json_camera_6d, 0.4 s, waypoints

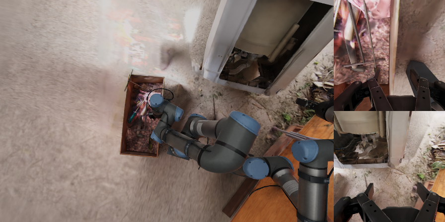R 667 -43 807, 14 -31 94, 96 26 -5, 87. L -50 59 1192, 2 38 92, 100 4 -4, 62. Camera 1456, 1 -17 -99
{"right": {"position": [0.667, -0.043, 0.807], "rotation": [0.229, -0.914, -0.334, 0.964, 0.261, -0.053], "gripper": 0.087}, "left": {"position": [-0.050, 0.059, 1.192], "rotation": [0.052, -0.924, 0.379, 0.998, 0.041, -0.036], "gripper": 0.062}}

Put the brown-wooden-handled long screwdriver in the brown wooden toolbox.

{"right": {"position": [0.667, -0.043, 0.807], "rotation": [0.229, -0.914, -0.334, 0.964, 0.261, -0.053], "gripper": 0.087}, "left": {"position": [0.046, -0.029, 1.249], "rotation": [0.050, -0.938, 0.343, 0.999, 0.045, -0.022], "gripper": 0.062}}
